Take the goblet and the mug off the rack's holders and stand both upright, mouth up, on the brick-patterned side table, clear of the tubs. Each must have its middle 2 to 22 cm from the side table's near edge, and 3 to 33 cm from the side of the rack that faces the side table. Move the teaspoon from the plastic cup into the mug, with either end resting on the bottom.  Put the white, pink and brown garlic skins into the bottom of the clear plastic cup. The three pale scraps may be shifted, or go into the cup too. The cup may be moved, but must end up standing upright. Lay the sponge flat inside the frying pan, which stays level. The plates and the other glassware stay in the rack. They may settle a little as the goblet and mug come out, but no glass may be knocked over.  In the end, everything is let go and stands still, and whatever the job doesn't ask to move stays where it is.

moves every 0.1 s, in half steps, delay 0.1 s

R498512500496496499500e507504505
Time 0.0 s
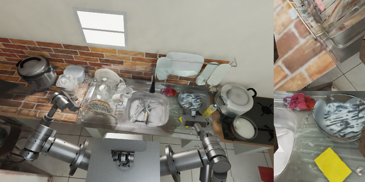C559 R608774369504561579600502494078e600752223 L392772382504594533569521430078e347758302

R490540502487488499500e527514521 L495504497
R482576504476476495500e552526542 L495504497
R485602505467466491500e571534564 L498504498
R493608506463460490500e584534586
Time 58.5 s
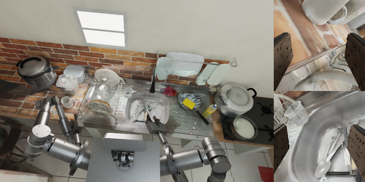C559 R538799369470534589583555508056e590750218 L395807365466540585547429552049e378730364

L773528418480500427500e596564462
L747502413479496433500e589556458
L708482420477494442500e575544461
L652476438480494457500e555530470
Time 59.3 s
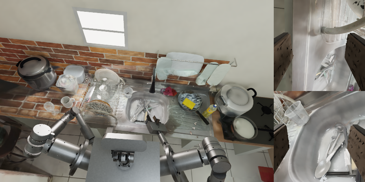C559 R538799369470534589583555508056e590750218 L460807343498569573498427569049e401745353

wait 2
L506502507e502498502
L519506529504498499500e511494506
L537510555508494500500e523488509
L554510580508490500500e531482512
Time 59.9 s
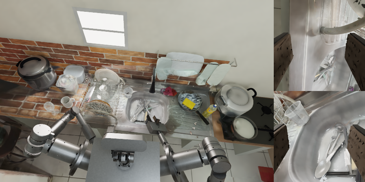C559 R538799369470534589583555508056e590750218 L463809349495567574496426567049e403743355

L567508600507486496500e538478514
L575504617507482494500e545472517
L578496630505478495500e551470516
L579486636503476493500e550466514
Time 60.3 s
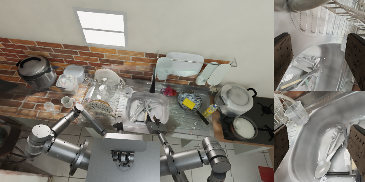C559 R538799369470534589583555508056e590750218 L478810374487564576486423562049e412738357

L577478635501476487500e550464514
L570474630499476486500e548464512
L561470620495478487500e545466509
L552468607495478485500e540468506
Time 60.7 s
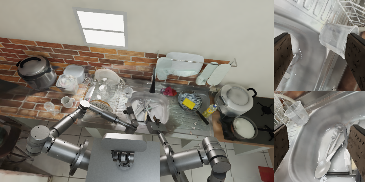C559 R538799369470534589583555508056e590750218 L491806399480566573470425559049e421732359

L544472587494480483500e536472504
L533476568495486485500e529476504
L523482548496490491500e523482501
L514490528497494495500e516490499
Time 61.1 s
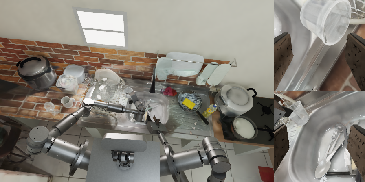C559 R538799369470534589583555508056e590750218 L499801416478571567455432557049e428726360

L506496509e506496499
hold
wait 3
L496518519e505504495
L485550554500496500500e510510488
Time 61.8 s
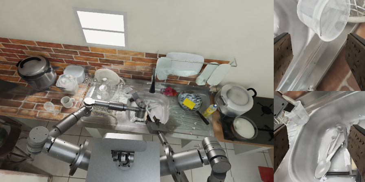C559 R538799369470534589583555508056e590750218 L501801420479572566452434558049e430726360

L480554558e512512487
L489526525e503506493
L498506502
hold
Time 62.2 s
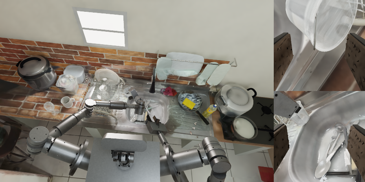C559 R538799369470534589583555508056e590750218 L498808428477572565451434556049e431727358

hold
hold
hold
L500500500500500498460
L498500502500500498460
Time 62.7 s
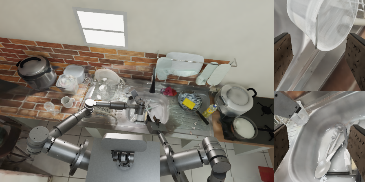C559 R538799369470534589583555508056e590750218 L499808428477572565451434557040e431727358

L500500502500500500470
L500500500500500500487
hold
hold
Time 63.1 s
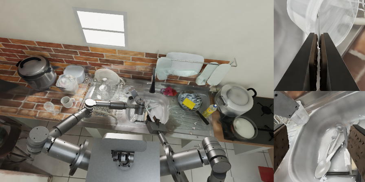C559 R538799369470534589583555508056e590750218 L499808428478572565451434557002e431727358

hold
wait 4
L500490500
L500480500
L502462498
